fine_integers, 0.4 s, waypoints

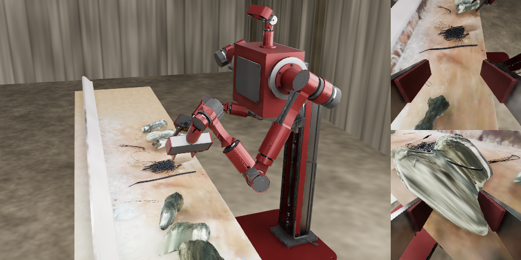R 307 -340 30, 72 41 -56, 50 -87 2, 62. L 459 199 184, -2 -71 -70, -100 3 0, 72. Camera 942 1678 855, -32 -88 -34, -94 34 0
30720,-34011,2991,-24939,-6817,-13361,6228,45863,19898,18403,17285,-17803,7244,7158

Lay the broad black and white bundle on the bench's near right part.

30792,-34013,2556,-24912,-6788,-13387,9117,45859,19900,18393,17286,-17800,7243,7108
